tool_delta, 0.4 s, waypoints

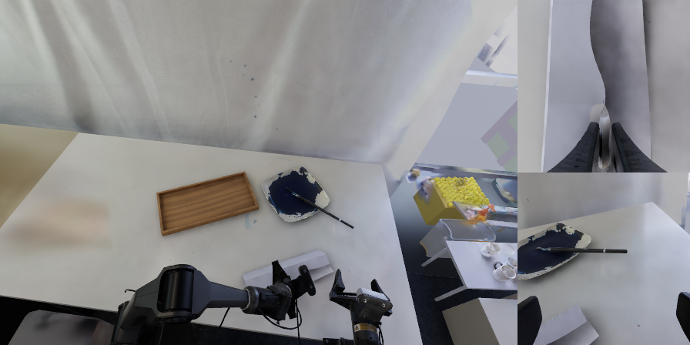R 305 766 231, 16 28 95, 97 15 -20, 100. L 116 879 250, 20 87 45, 33 37 -87, 8. Camera 922, 2 78 63, 100 -3 0

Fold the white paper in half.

L504508499494503494492
